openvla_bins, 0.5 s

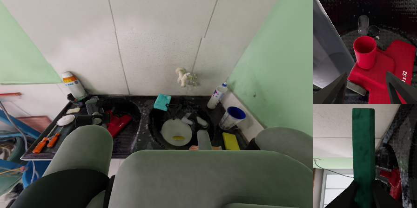R 66 13 655, -76 -48 43, -2 69 73, 15. L -352 90 688, -8 4 100, 100 2 8, 56. Base. Camera 609, 1 -69 -73

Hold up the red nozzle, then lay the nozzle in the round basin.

128 128 128 128 128 128 0 126 121 163 125 126 121 157 128 128 128
